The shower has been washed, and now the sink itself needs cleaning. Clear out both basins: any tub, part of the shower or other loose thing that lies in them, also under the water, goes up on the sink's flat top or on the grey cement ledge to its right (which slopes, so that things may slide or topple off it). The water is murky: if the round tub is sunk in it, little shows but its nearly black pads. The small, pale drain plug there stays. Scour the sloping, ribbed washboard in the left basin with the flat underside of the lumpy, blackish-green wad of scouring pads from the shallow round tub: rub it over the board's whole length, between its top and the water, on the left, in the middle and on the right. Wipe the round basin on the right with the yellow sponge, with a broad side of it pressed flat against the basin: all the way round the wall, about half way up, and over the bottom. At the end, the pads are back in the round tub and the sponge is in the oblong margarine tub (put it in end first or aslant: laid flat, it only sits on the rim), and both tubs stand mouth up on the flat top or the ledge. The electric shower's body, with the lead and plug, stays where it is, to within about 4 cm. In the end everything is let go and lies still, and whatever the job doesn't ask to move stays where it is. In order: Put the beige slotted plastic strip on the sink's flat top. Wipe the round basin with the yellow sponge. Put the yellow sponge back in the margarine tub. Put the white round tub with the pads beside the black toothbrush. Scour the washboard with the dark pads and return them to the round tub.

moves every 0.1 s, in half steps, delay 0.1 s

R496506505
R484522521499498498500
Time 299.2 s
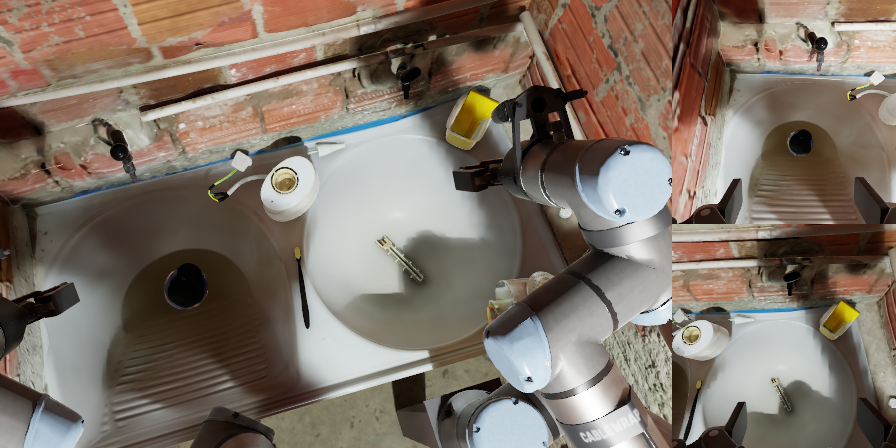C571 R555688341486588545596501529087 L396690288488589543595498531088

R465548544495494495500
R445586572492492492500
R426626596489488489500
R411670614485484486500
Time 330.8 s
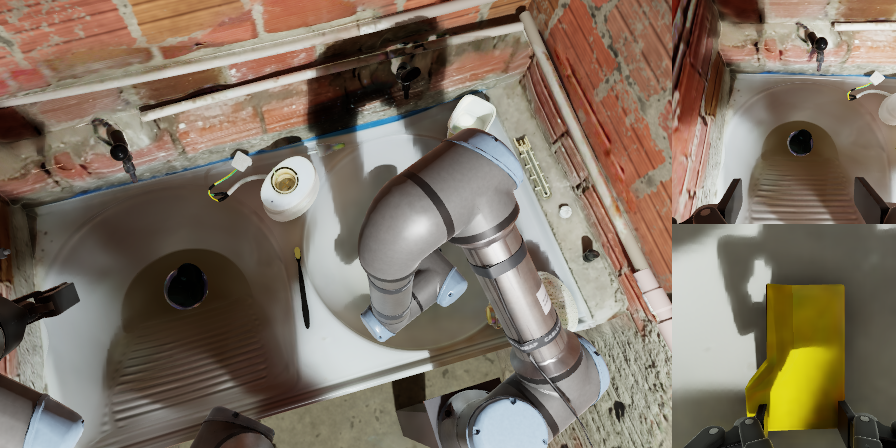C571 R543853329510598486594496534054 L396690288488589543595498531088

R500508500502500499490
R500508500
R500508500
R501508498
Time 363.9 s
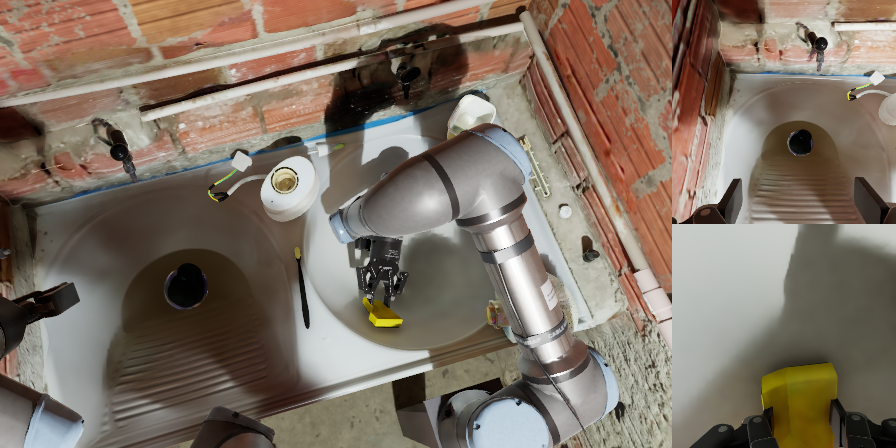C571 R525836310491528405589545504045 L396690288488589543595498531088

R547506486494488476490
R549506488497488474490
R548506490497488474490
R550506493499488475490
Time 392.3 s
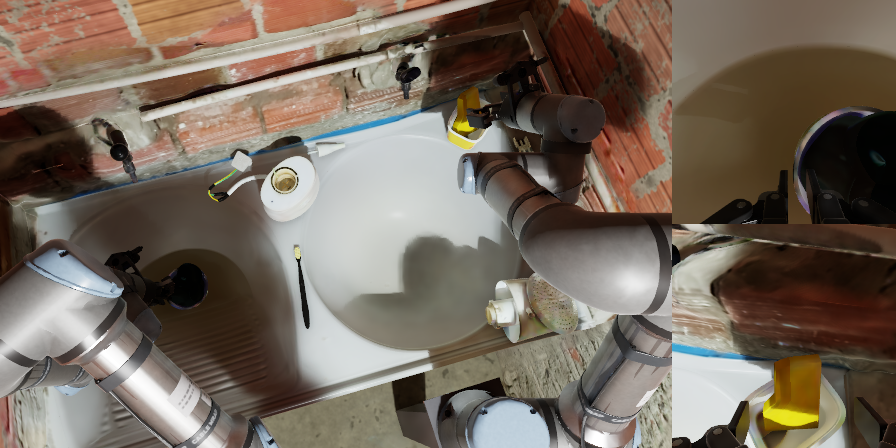C571 R577769415470578555587499549084 L389852318516598509582482554018

L501524502
L502516501
L502512501
L502506501498500499482
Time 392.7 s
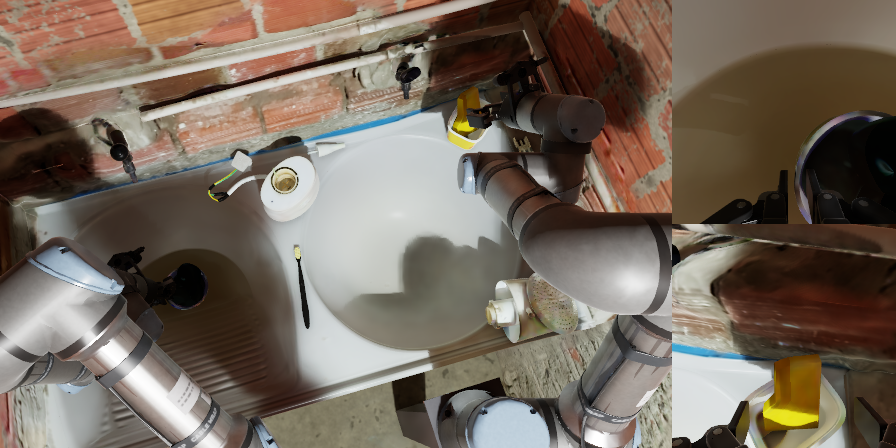C571 R577769415470578555587499549084 L390854319516598509582482554018

L502504501498500499482
L500502500498500499482
L501502498
L501502498498500499495
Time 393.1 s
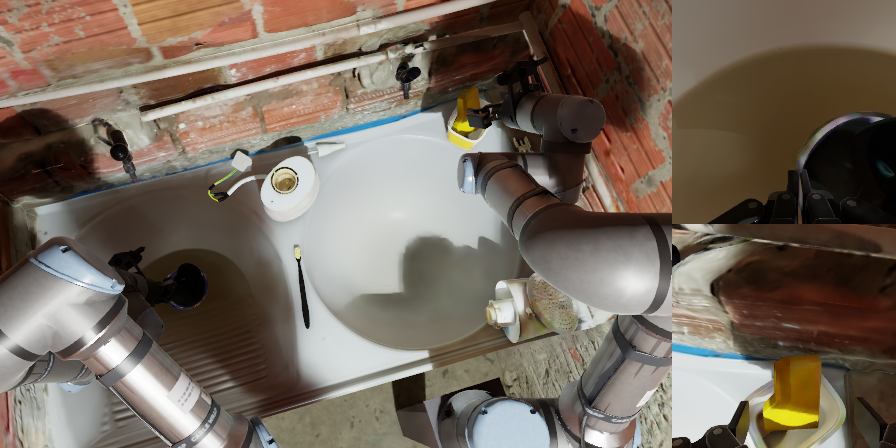C571 R577769415470578555587499549084 L390854319516598508582482554005

L501502498500500500495
L501502498500500500495
hold
hold
hold
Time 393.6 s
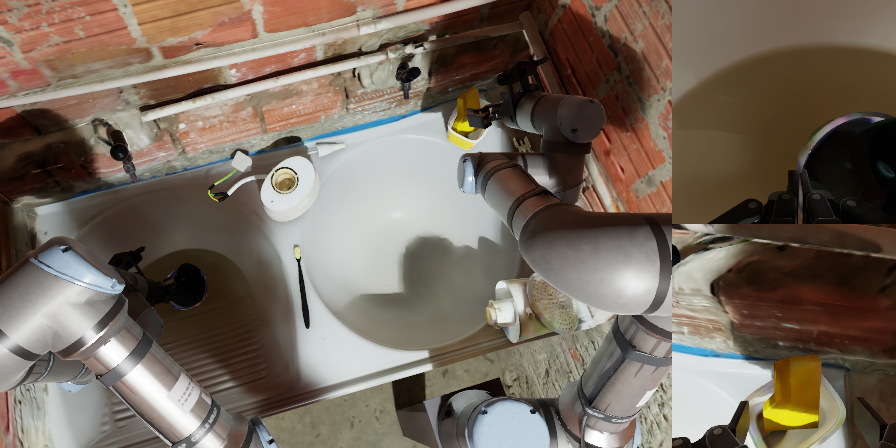C571 R577769415470578555587499549084 L390854319516598508582483555005

hold
L500488500
L500476500
L502464501
L499454502
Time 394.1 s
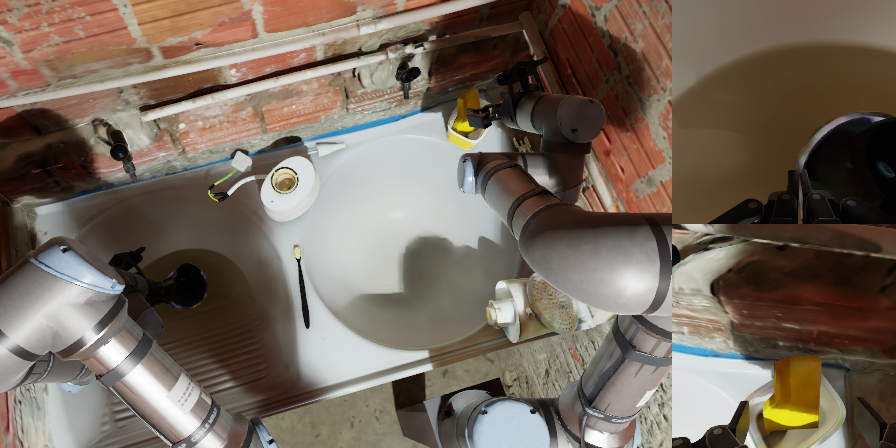C571 R577769415470578555587499549084 L390853318516598508582482555005

L497448503
L497450503
L497462503
L497474503
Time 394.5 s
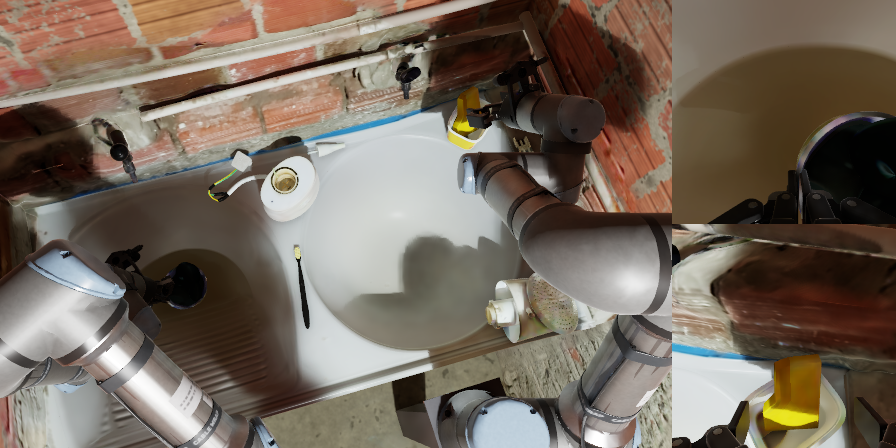C571 R577769415470578555587499549084 L390848318516598508582482555005

L496484505
L496490505
L496492505
L497496503
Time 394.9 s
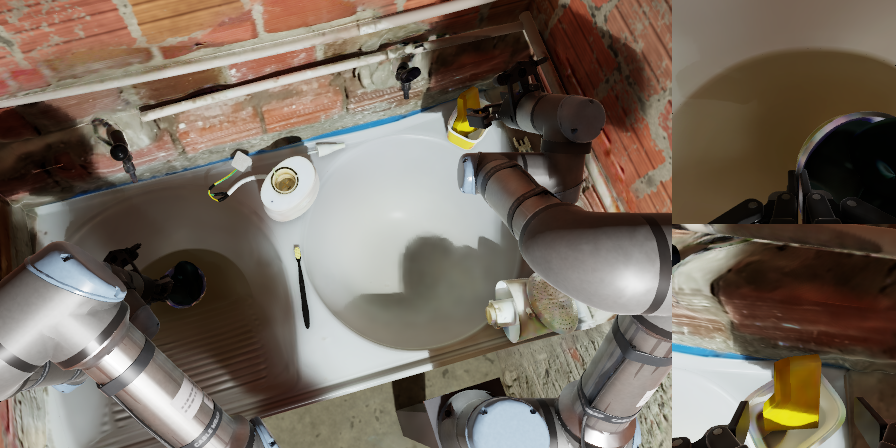C571 R577769415470578555587499549084 L390846318516598508582482554005

hold
hold
hold
hold
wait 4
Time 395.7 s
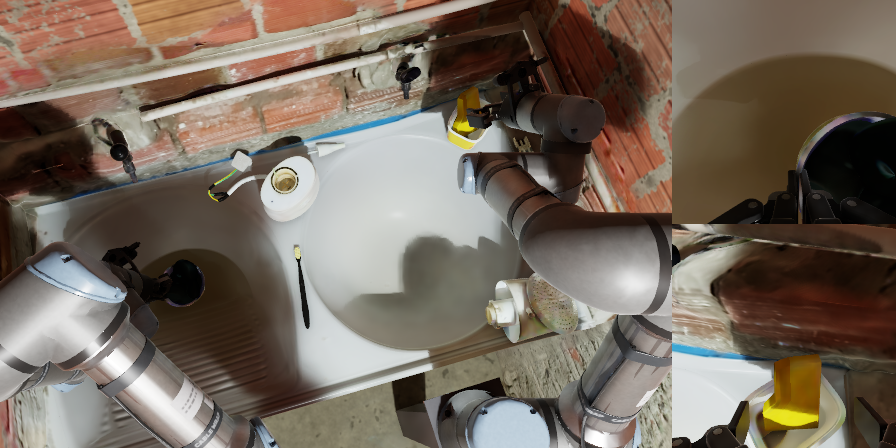C571 R577769415470578555587499549084 L390846319516598508582482554005

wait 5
L506492502
L519468505500502500495
L544432512500506500495
L572388518499512502495
L605348516499516502495
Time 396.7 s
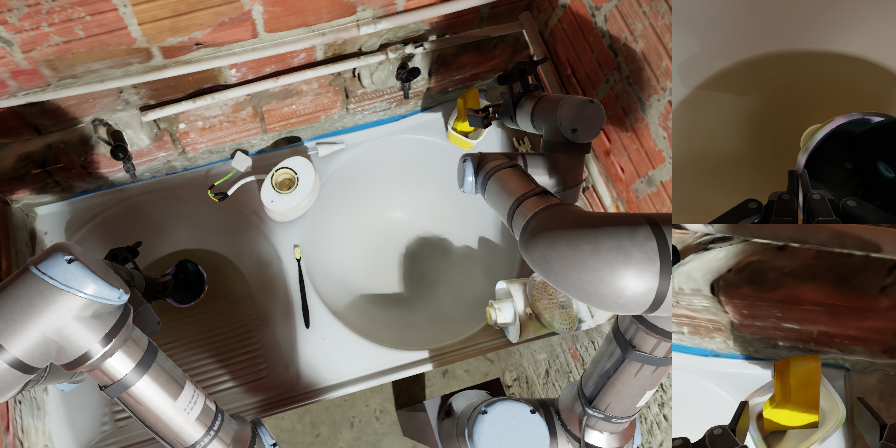C571 R577769415470578555587499549084 L393841319516598508583482553005

L639316509499520502495
L668294492499524502495
L638338488499518502495
L654334469501520502495
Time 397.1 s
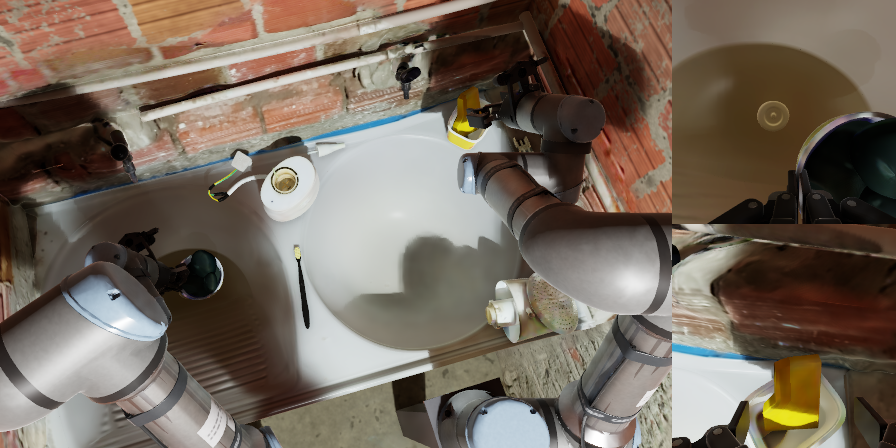C571 R577769415470578555587499549084 L407823321516599506587483547005

L668334448501522502495
L687326425501524502495
L651364433501520502495
L653372417501520502495
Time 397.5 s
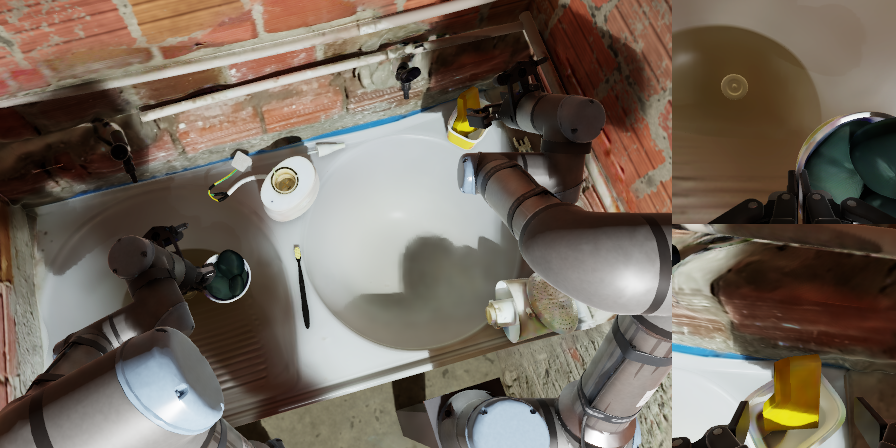C571 R577769415470578555587499549084 L430800314515599505591484538005

L649384404501520502495
L648392391501520502495
L639404387499518502495
L618424395500516500495
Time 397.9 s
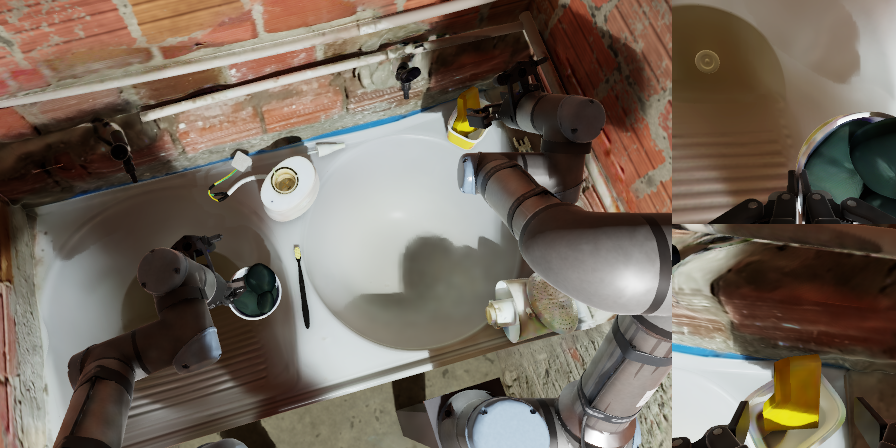C571 R577769415470578555587499549084 L447786303515599504594485530005

L587446418500512500495
L555466444500508500495
L532482467
L517490484
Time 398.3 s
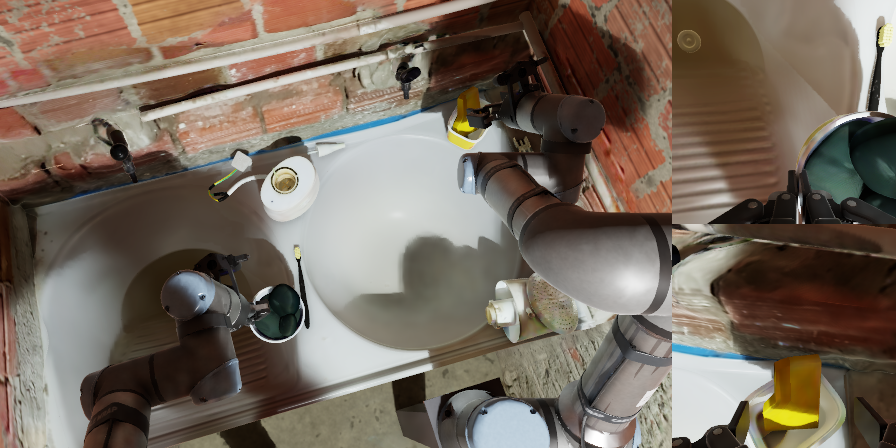C571 R577769415470578555587499549084 L457780294515599503595485526005

L508494492
L503496497
hold
hold
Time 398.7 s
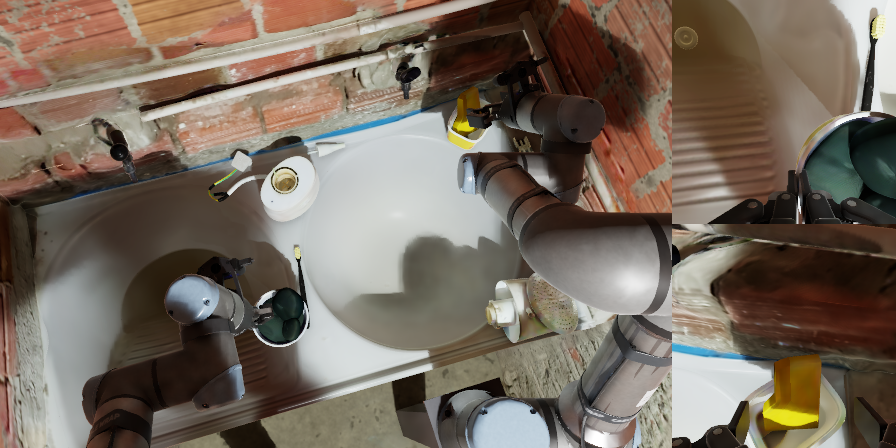C571 R577769415470578555587499549084 L458780293515599503596485525005

hold
L518508497500504500495
L564524486500510500495
L621546469501520502495
L666564446501528502495
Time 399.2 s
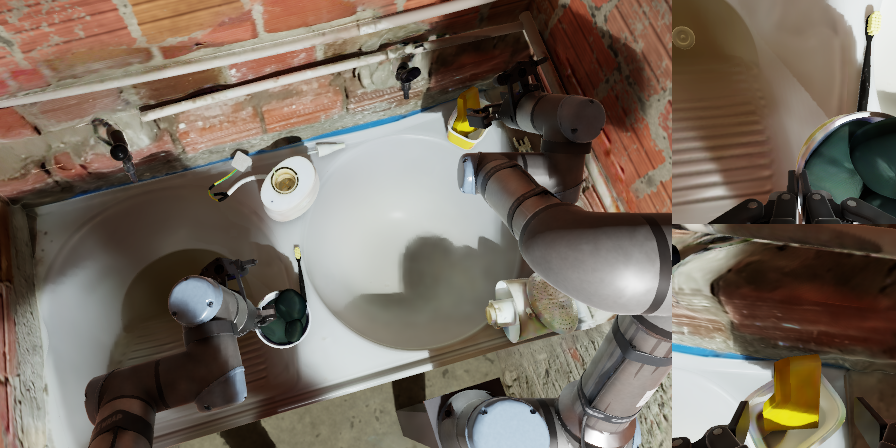C571 R577769415470578555587499549084 L462781292515599503596485523005

L684570428501530502495
L661562428501526502495
L615544444499520502495
L568528463500512500495
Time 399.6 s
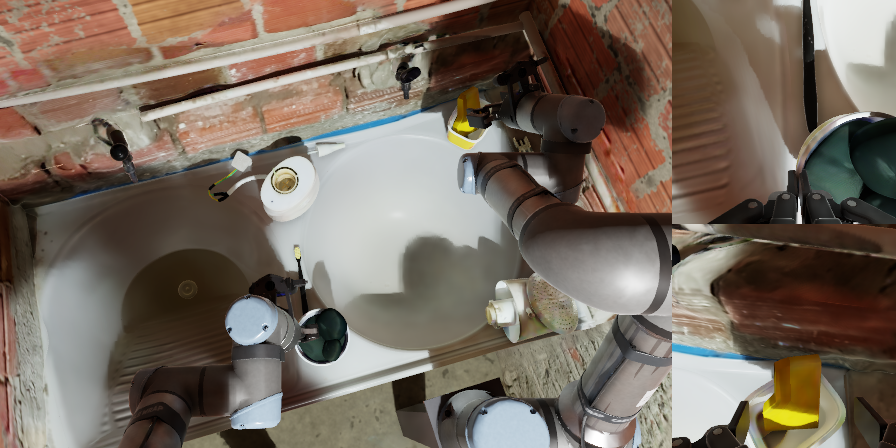C571 R577769415470578555587499549084 L483788284514599502598486511005

L537516479500506500495
L517508490
L507504496
L502502499
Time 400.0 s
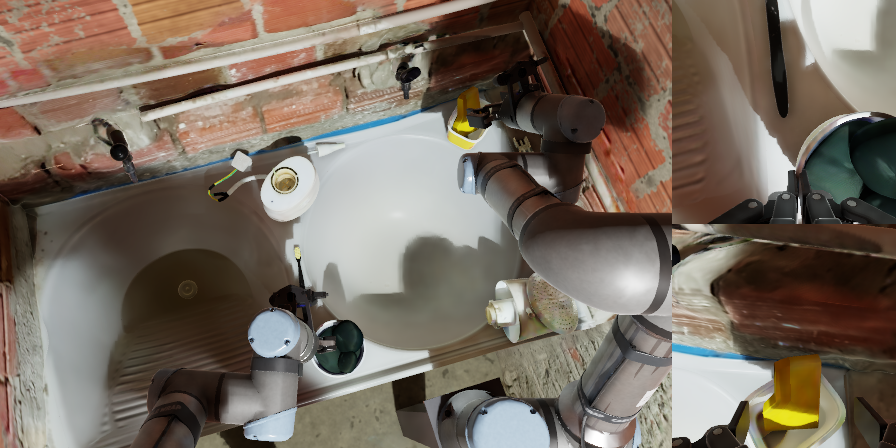C571 R577769415470578555587499549084 L487790282514599501599486509005

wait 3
L498512499
L495522496
L493532494
L494536492
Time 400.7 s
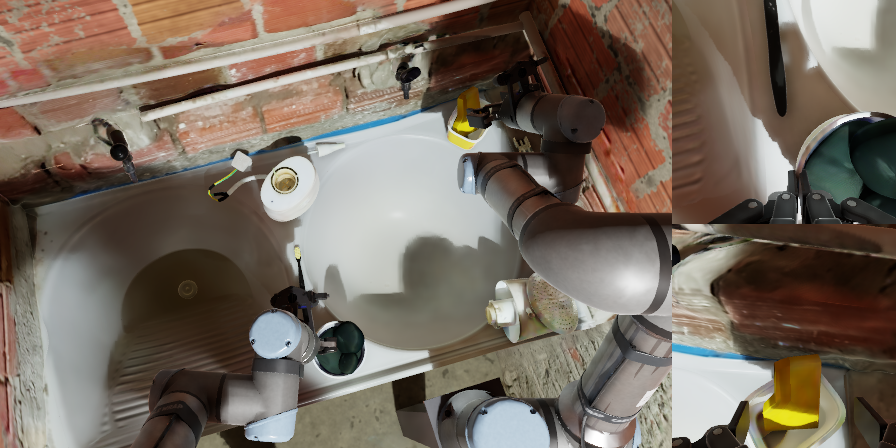C571 R577769415470578555587499549084 L487792281514599501599486509005

L495530495
L497524497
L496516499
L498508499
